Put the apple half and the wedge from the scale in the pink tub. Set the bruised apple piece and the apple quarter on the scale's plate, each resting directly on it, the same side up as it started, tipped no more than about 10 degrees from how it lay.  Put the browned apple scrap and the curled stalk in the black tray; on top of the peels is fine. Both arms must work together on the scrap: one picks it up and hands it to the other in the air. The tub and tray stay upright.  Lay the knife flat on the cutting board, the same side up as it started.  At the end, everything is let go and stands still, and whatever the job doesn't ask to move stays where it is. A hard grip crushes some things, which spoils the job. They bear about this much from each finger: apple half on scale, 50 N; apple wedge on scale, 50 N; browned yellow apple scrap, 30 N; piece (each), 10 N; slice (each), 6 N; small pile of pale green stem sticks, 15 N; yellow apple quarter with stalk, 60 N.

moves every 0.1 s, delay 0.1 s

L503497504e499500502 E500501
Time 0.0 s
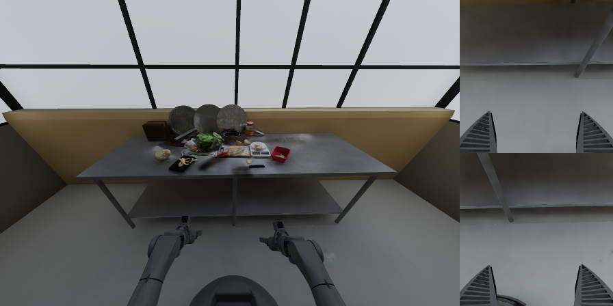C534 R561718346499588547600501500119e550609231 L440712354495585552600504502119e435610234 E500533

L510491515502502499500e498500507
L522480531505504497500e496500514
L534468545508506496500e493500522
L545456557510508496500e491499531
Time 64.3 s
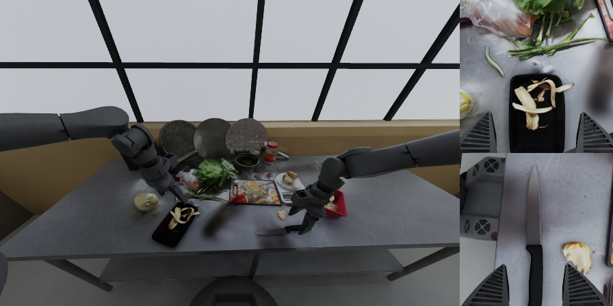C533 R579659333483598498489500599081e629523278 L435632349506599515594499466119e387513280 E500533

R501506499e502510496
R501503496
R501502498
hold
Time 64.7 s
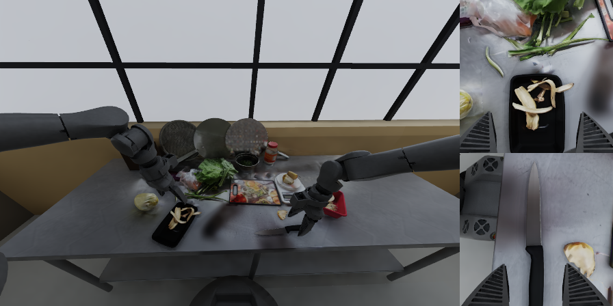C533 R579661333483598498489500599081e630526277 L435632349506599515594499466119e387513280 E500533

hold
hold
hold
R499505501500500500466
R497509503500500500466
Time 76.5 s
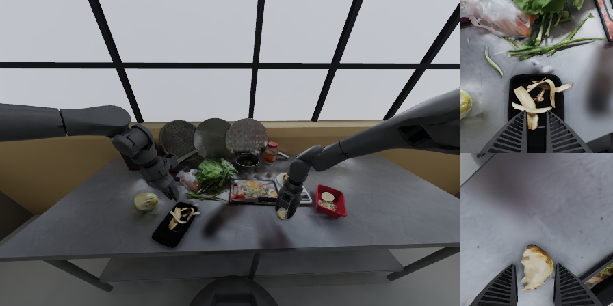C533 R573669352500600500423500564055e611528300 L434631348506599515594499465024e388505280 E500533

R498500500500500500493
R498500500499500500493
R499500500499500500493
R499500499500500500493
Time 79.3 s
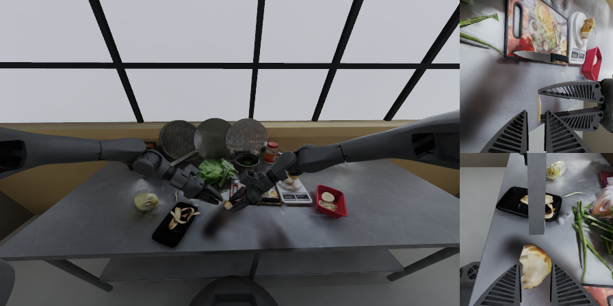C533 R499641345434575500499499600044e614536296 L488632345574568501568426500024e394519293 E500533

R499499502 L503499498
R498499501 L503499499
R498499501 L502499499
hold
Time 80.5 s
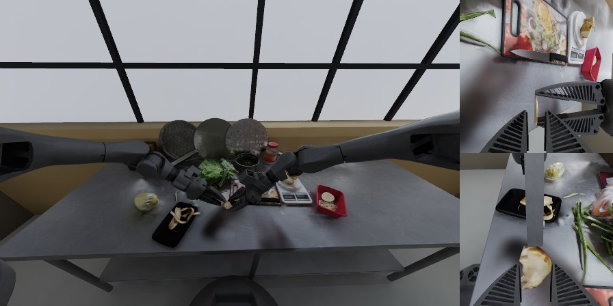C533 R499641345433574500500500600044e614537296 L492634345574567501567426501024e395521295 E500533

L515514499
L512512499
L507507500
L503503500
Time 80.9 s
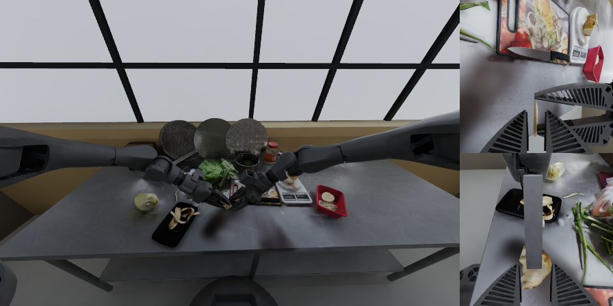C533 R499641345433574500500500600044e614537296 L497639345574567501567426500024e398523298 E500533

hold
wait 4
L500501500500500500495
L500501500500500500495
L500501500500500500494
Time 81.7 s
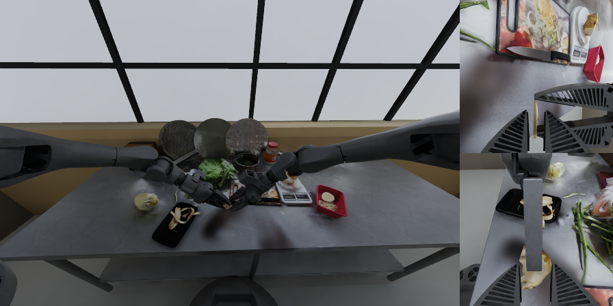C533 R499641345433574500500500600044e614537296 L497639345574567501567426500020e398523298 E500533

L500501500500500500494
L500501500500500500494
L500501500500500500495
L500501500500500500495
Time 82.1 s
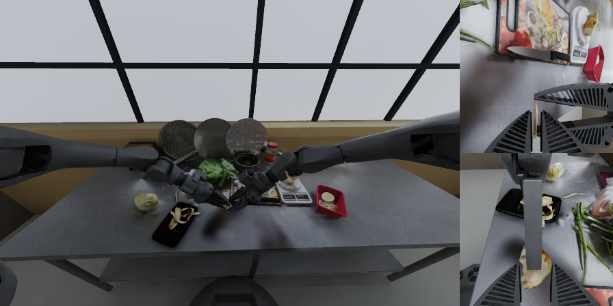C533 R499641345433574500500500600044e614537296 L497639345574567501567426500011e398523298 E500533

L499500501
L500500500
hold
hold
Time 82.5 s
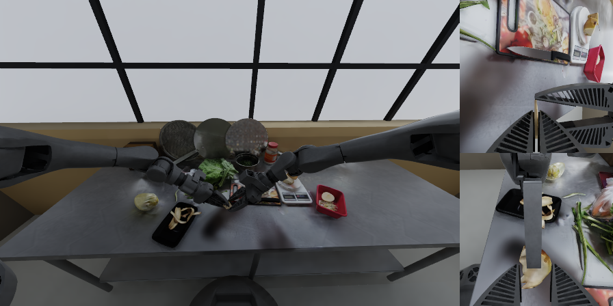C533 R499641345433574500500500600044e614537296 L497640345574567501567426500005e398524298 E500533

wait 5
R501500500500500500517
R501500500500500500517
R506494500500500500512
R511489500
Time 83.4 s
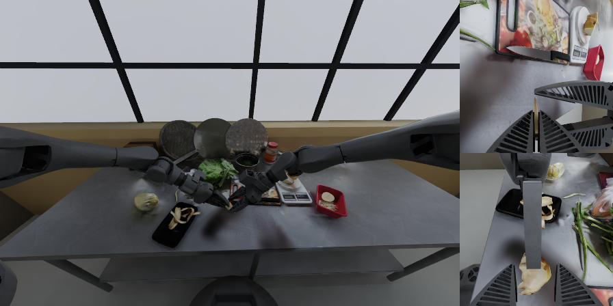C533 R499641344433574499499500600058e615536296 L497639345574567501567426500005e398523298 E500533

R522476504 L494496501
R531464508 L489491501
R528467510 L476488499
R520475510 L466487497
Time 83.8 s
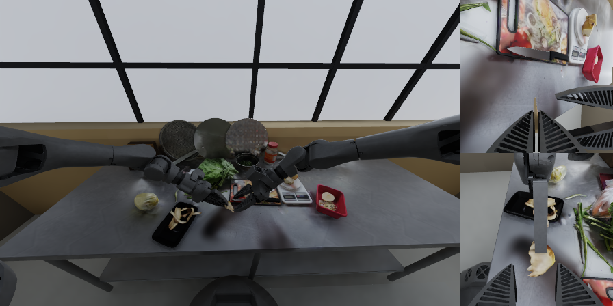C533 R508634344433574497498502600059e621535293 L496638346574567501567426501005e398524297 E500533

R511486508 L458496494500501502500
R506492507 L454505493501501503500
R503496505 L446512489500501504500
R503497505 L439515486500501504500
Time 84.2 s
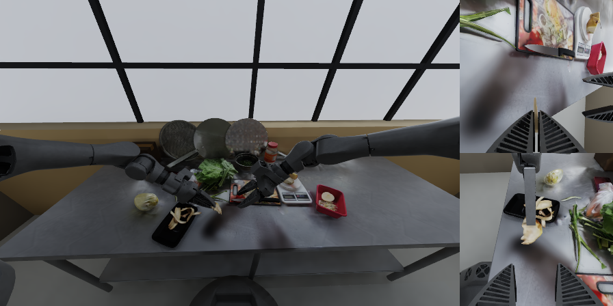C533 R511630345432574498499501600059e623533290 L480638342573569500569427499005e392522290 E500533

R503497505 L436516485500501504500
R503497505 L436516485500501503500
R502498504 L436517485499501503500
R501499502 L436518484499501504500
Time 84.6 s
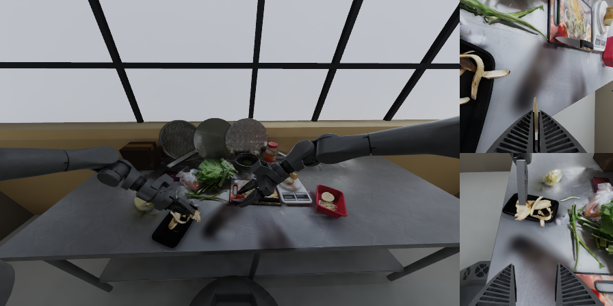C533 R511629346433574499499501600059e623532290 L455644336569572498572431496005e387523283 E500533

L442519485499500503500
L448519488
L463516492
L475512495
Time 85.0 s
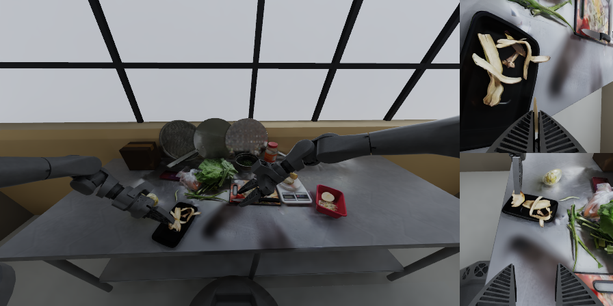C533 R512629346433574499499500600059e623532290 L434650330567574496574433496005e386525280 E500533

L488506498e503498506
L494504500e503497506
L500496510
L501497506
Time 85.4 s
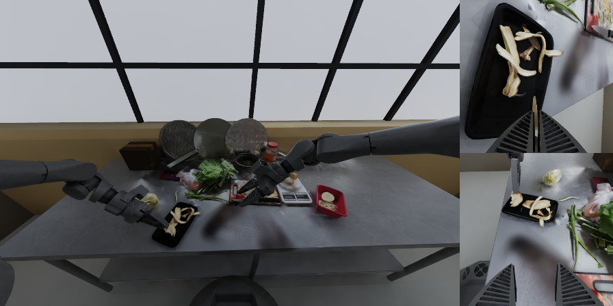C533 R512629346433574499499500600059e623532290 L429653328567574496574433496005e386526281 E500533

L500499503
L500499503
hold
hold
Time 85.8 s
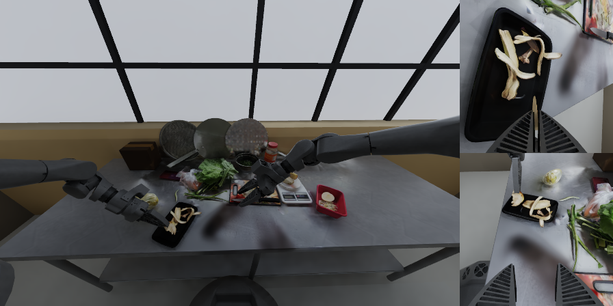C533 R512629346433574499499500600059e623532290 L430653328567574496574433496005e387526282 E500533

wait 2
L500506501
L500512501500501500500
L500517499
L500520499
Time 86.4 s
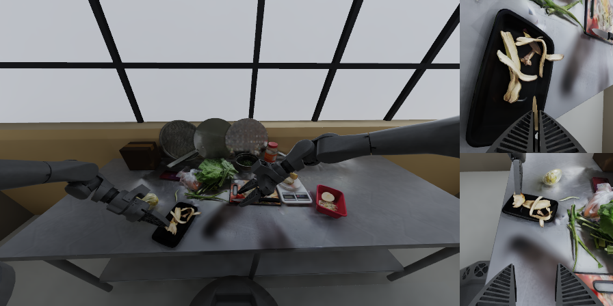C533 R512629346433574499499500600059e623532290 L429655329567574497574433496005e387527284 E500533

L500517499
L500514498
L500507499
L500503499
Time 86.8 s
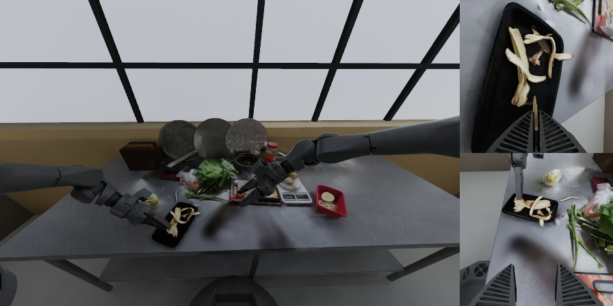C533 R512629346433574499499500600060e623532290 L429661329567574496574433495005e389530287 E500533

hold
hold
L500500500500501500519
L500500500500501500519
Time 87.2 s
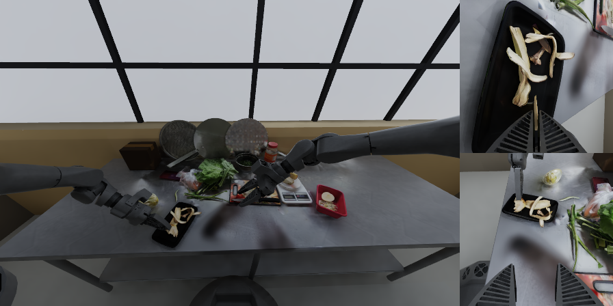C533 R512629346433574499499500600060e623532290 L430661329567574496574433495009e389530287 E500533

L495496500500500500512
L490492500
L483486505500499502500
L480483510500498504500
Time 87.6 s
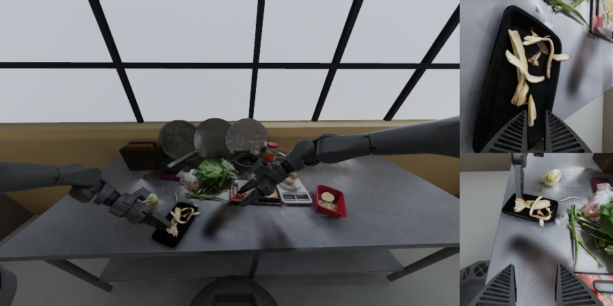C533 R512629346433574499499500600060e623532290 L428658330567574496574433495023e389529286 E500533

L484487520501494509500
L488494527501491513500
L496495539501487516500e500481497
L495498548501484521500e504481504
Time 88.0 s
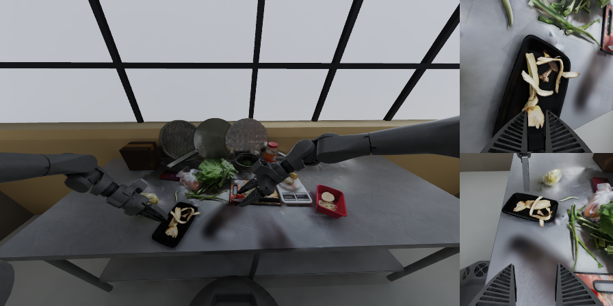C533 R512629346433574499499500600060e623532290 L422655339556583504583444503023e388524284 E500533

L494497558502482525500
L493497566502480528500
L491499567501478530500e525484531
L491498568501477531500e536487543
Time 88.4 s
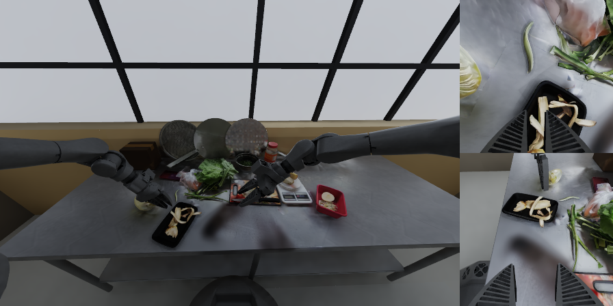C533 R512629346433574499499500600060e623532290 L419655359530594516592468522023e391519287 E500533

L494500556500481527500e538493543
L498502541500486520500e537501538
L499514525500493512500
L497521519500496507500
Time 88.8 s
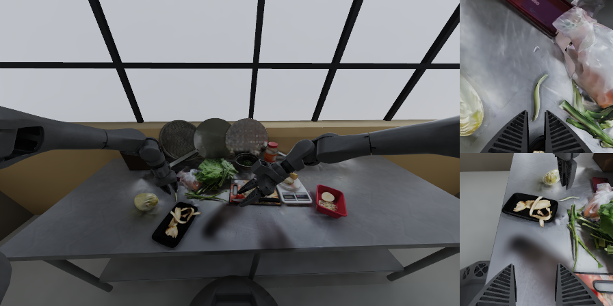C533 R512629346433574499499500600060e623532290 L417655379495598519590496544023e403517301 E500533

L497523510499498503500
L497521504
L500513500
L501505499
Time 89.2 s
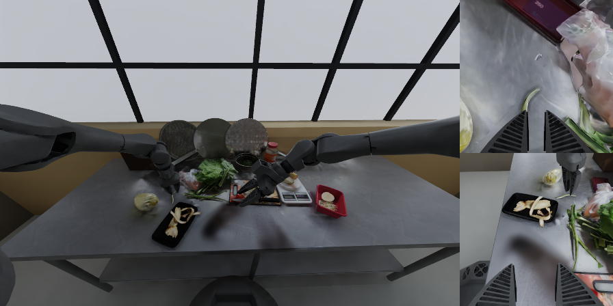C533 R512629346433574499499500600060e623532290 L415662383490598519588500547023e409521307 E500533

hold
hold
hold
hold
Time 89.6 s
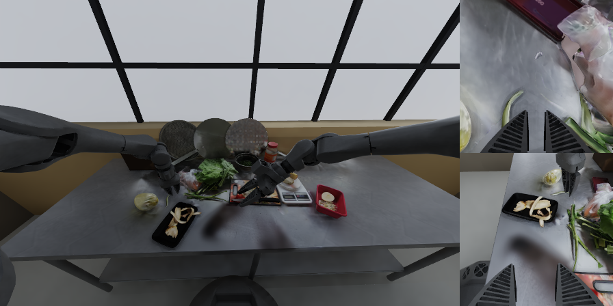C533 R512629346433574499499500600060e623532290 L415663383490598519588500547023e410522307 E500533

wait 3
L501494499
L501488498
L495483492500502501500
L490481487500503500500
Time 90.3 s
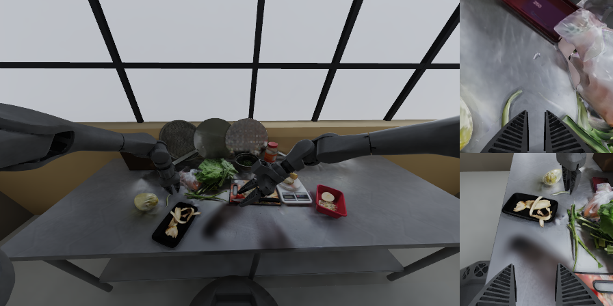C533 R512629346433574499499500600060e623532290 L416660382490598519589500546023e408520306 E500533

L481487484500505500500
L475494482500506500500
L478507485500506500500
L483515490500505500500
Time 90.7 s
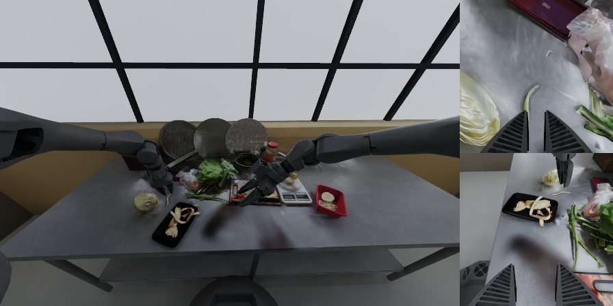C533 R512629346433574499499500600060e623532290 L409656376492598520592500540023e402517300 E500533

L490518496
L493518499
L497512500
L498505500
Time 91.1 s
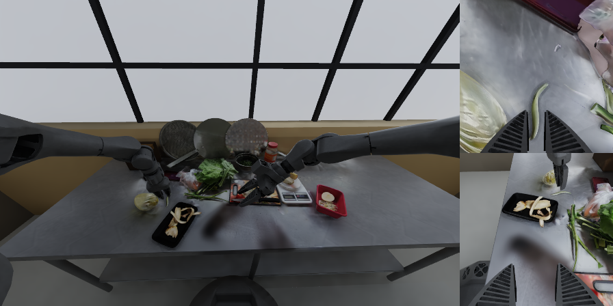C533 R512629346433574499499500600060e623532290 L406662375493598519593500537023e401519300 E500533

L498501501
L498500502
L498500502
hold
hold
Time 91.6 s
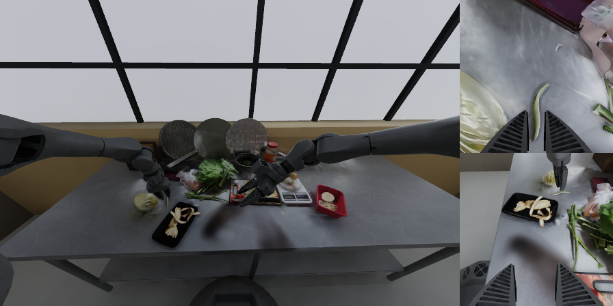C533 R512629346433574499499500600060e623532290 L405663375492598520593500537023e402520300 E500533

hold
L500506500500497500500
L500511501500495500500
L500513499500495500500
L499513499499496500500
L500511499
